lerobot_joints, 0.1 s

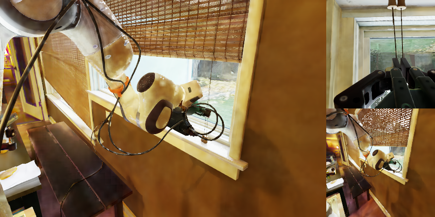R joints -2 13 -2 -134 0 209 1, 702 -60 372, 87 -8 -48, 9 100 1, 5. Camera 55 -464 636, 67 68 -31, 72 -70 2
{"j1.pos": -2.4, "j2.pos": 13.1, "j3.pos": -2.5, "j4.pos": -134.4, "j5.pos": 0.4, "j6.pos": 208.6, "j7.pos": 1.3, "grip.pos": 6}

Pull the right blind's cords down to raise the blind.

{"j1.pos": -2.5, "j2.pos": 12.5, "j3.pos": -2.2, "j4.pos": -136.5, "j5.pos": -0.3, "j6.pos": 209.0, "j7.pos": 1.5, "grip.pos": 0}
